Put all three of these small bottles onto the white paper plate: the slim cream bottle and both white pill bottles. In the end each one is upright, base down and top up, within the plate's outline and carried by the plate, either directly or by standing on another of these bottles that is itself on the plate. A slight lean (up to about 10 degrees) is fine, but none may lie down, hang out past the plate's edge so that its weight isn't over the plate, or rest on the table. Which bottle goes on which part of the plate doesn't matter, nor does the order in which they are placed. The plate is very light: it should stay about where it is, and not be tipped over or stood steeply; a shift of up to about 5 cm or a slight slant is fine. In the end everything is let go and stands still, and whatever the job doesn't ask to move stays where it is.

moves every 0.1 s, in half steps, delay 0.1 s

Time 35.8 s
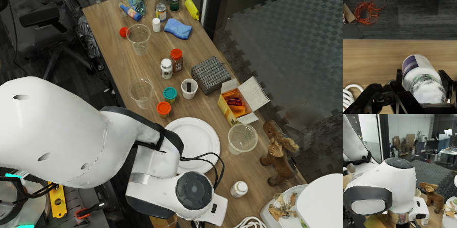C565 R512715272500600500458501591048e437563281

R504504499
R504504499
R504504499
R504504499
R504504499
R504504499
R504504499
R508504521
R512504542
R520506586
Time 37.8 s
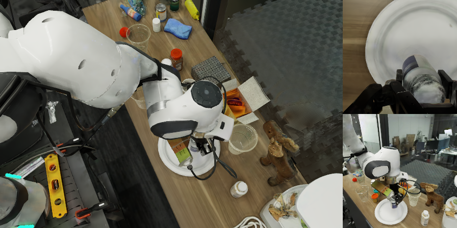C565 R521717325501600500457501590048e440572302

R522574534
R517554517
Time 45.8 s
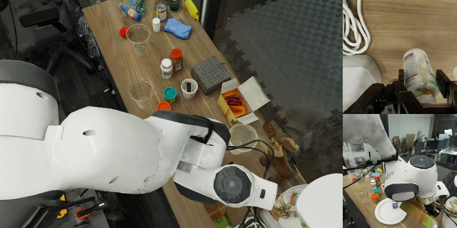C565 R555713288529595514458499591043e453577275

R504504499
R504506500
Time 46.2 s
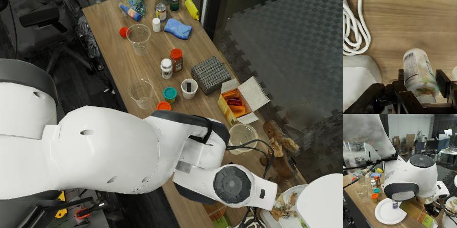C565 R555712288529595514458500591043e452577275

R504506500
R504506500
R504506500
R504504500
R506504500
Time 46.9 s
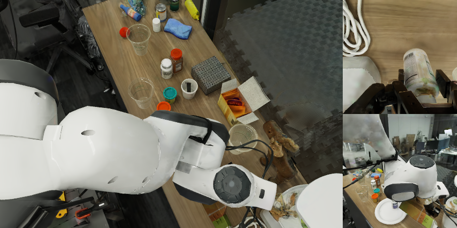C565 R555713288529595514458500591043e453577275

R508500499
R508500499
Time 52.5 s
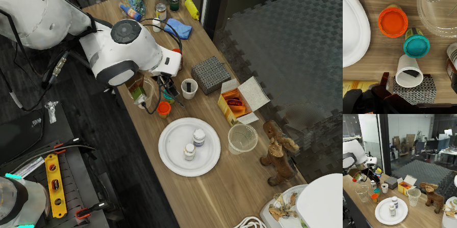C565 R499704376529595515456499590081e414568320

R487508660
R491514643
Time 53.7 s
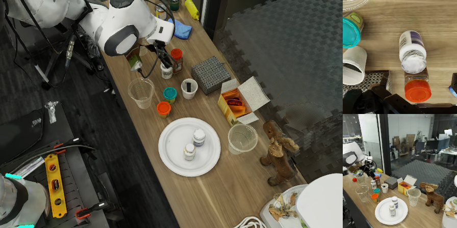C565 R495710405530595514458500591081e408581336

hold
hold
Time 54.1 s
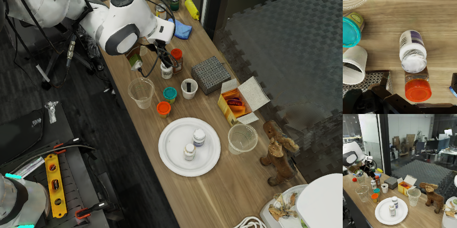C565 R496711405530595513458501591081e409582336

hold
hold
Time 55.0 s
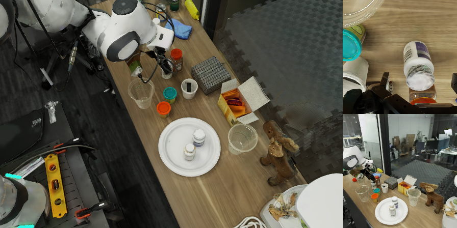C565 R495720402529595511458503591081e411586338

R508548510507500497492
R507522512508500499492
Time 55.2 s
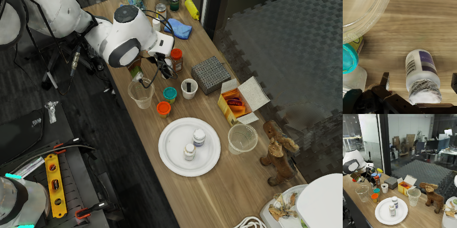C565 R495726401529595510458503590080e412590340

R505504513508500499485
R503496514508500499492
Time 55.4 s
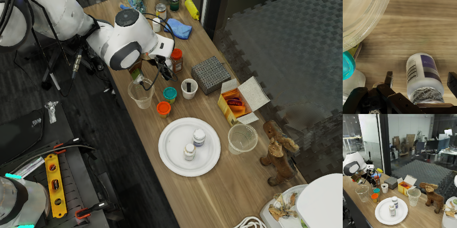C565 R495728402529595510458503591072e413591341

R502496512508500499486
R501498508506500500493
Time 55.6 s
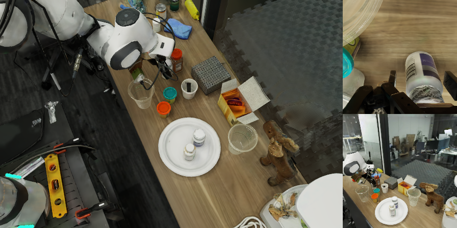C565 R495728402529595511458502591063e414592341

R501500504504498499460
R501500502502498499460
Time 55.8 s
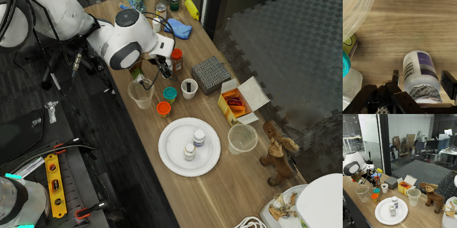C565 R495728403529595512458501591056e414592341

R500500500502498499460
R500500500500498500460
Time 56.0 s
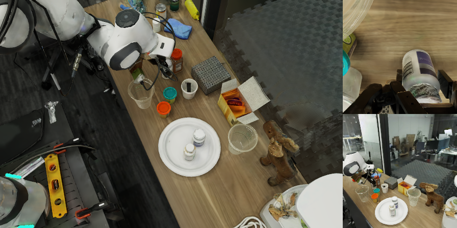C565 R496728403529595513458501591047e414592341

R497484497500500500460
R493466494500500500460
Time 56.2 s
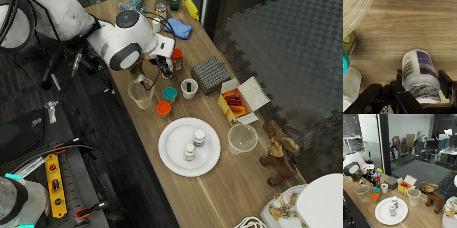C565 R496728403530595514457500590047e414592341

R489432483
R485402472
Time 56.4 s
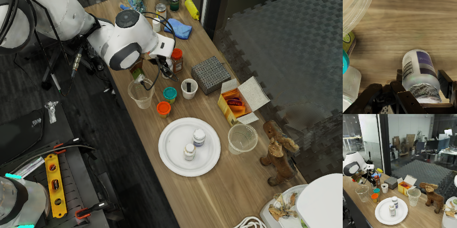C565 R496727404530594514457500590047e414591340

R483392451
R480394433
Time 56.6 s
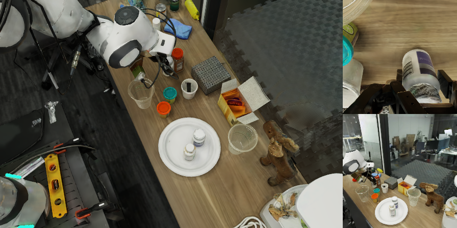C565 R497721403531594515458499591047e413588339

R476426437495500504490
R474454448493500505490
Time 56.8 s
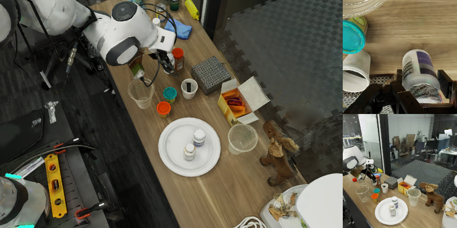C565 R498714401532593516458499591047e412583336

R473478463493498505490
R475490475493498505490
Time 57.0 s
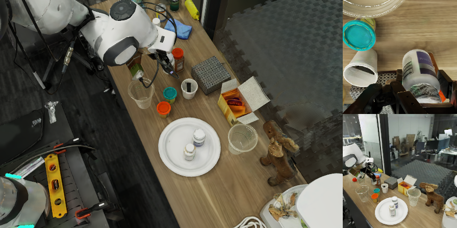C565 R497711398531594516458498591047e411579333

R478494483493498505490
R482492486493500505490
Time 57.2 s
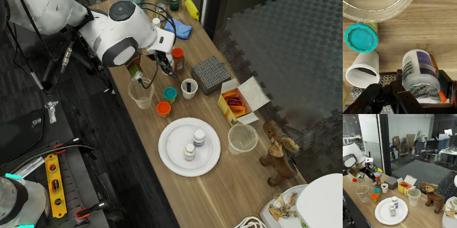C565 R496711397531594516458499591047e411578333

R485490489
R490488491
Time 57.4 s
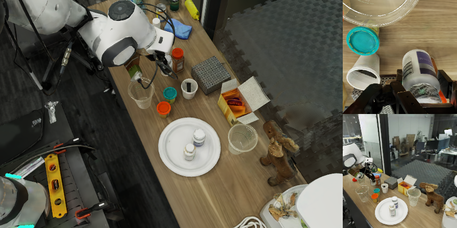C565 R495711396530594514457500590047e410578332

R493492494
R499496496
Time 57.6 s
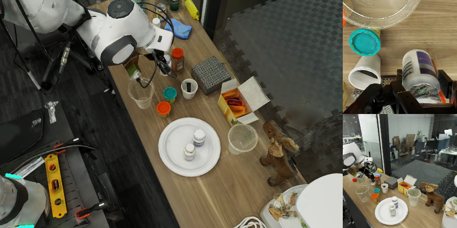C565 R494710396529595514457500590047e410577332

hold
R503502501
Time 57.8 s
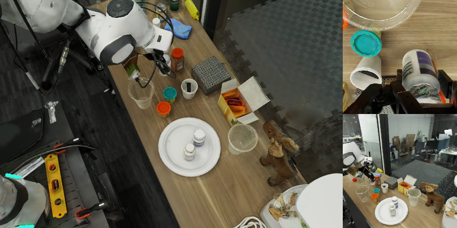C565 R494710395529595513457500590047e409576331

R503504503
R503504503
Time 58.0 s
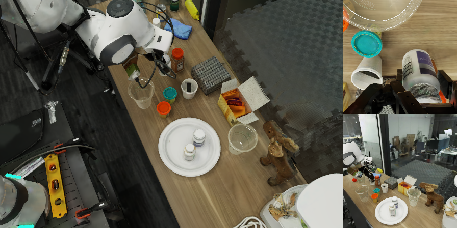C565 R494710395529595513458500591047e409576331

R503504503
R503504503
R503504503
R503504503
R503504503
R508492486499504498490
R510482470499508498490
R519478428499522498490
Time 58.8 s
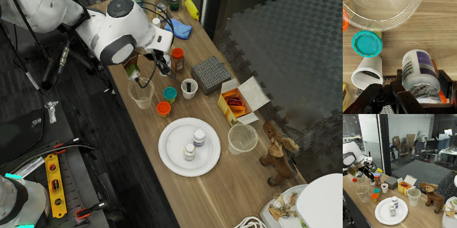C565 R495709395529595513459500591047e409576331

R522478391500534500490
R522480357503550501490
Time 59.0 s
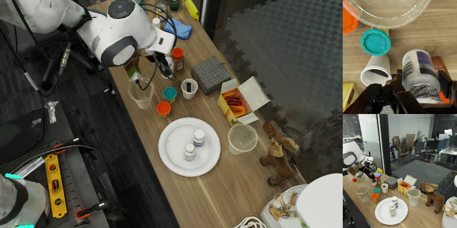C565 R497709390531595511464501593047e409576331

R521482338503562501490
R520484329504572500490
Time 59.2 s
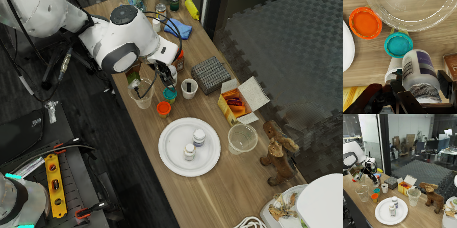C565 R500708379532595506476502597047e408574330

R518486330504576500490
R515496338504576500490
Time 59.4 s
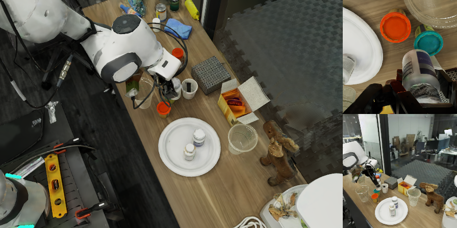C565 R504707366533594499495503600047e407573329

R513506345505572502490
R513532362504564500490
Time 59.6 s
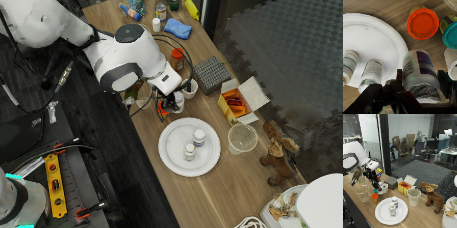C565 R506707353533594493514502599047e406572328

R516556376504558500490
R515584411502542499490
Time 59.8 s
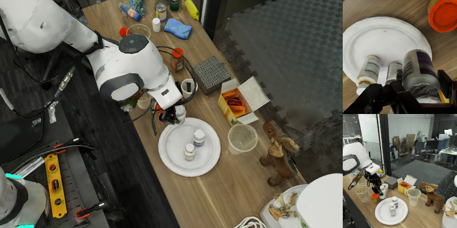C565 R506709343530595489530501595047e407572328

R517602438501530497490
R516598468502518495490
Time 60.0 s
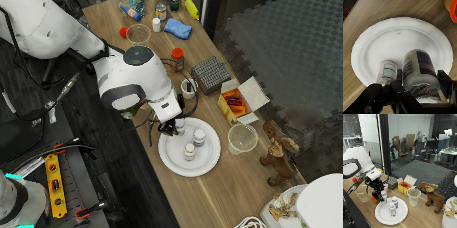C565 R506714335528595486540502591047e410574329

R517586489502510493490
R520556501502504493490
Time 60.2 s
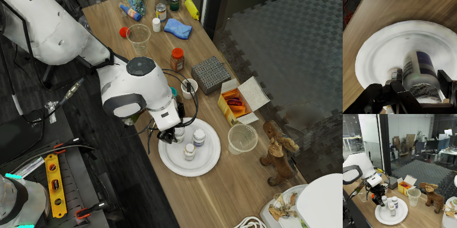C565 R506721332527595484544502590047e414578331

R520530507502502495490
R518512508504502494490
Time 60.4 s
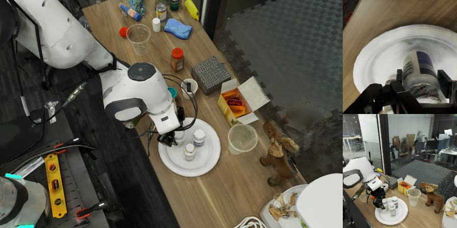C565 R506726332527595483545503589047e416581333

R516504509504502494490
R514502508505502496490
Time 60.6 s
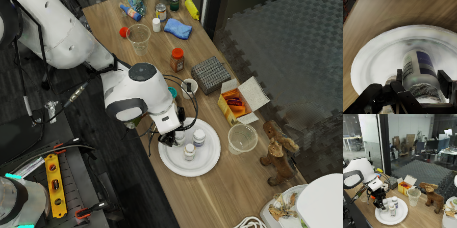C565 R507726332527595483545503589047e416582334

R513502506505502496490
R511502502
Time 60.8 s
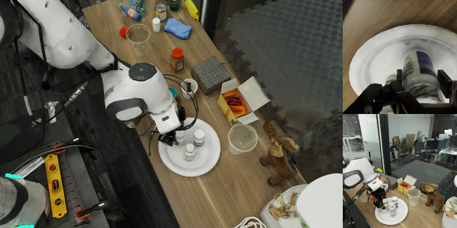C565 R507726333528595484546502589047e417582333

R508502499
R504502499
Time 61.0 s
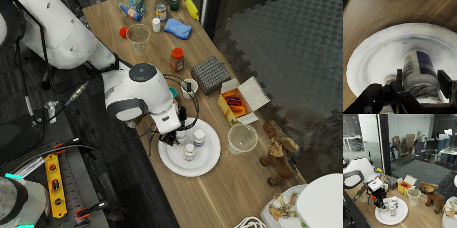C565 R508726333528595485547500588047e417582333

hold
hold
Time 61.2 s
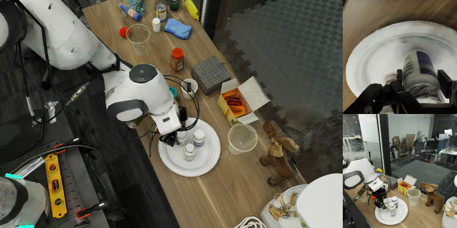C565 R509727333529595485547500588047e418582333

hold
hold
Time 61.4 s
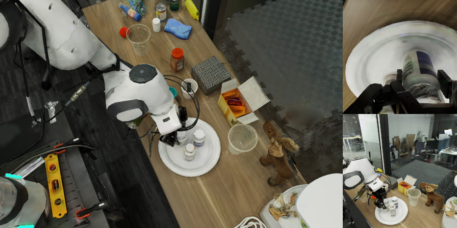C565 R509727333529595485546500589047e418582333

R498500501500498500534
R498500501500500500534
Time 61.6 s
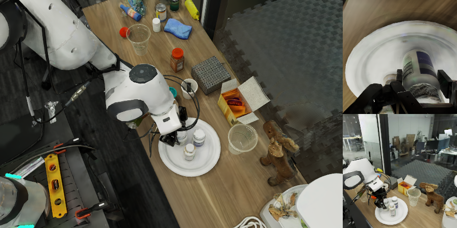C565 R509727333529595485546500589047e418582333

R498484501500500500534
R499466498500500500528
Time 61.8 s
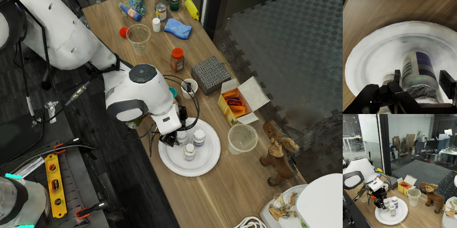C565 R509727333529595485546500589057e418582333

R499426498500500500520
R496388500500500500512
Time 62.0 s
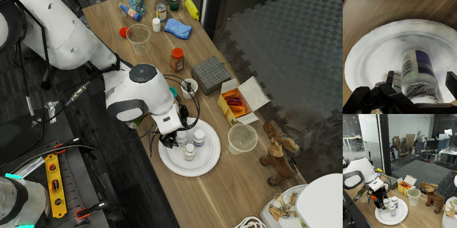C565 R510725333530594485546500589073e417582333

R476362499
R455350494501502508500
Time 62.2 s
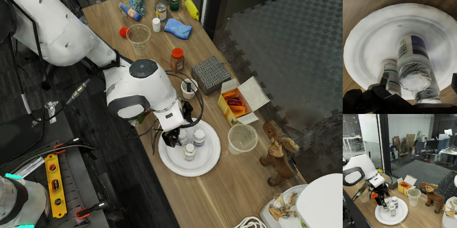C565 R513718333533593484545499589081e413580333

R429374482502504510500
R413400474502504512500
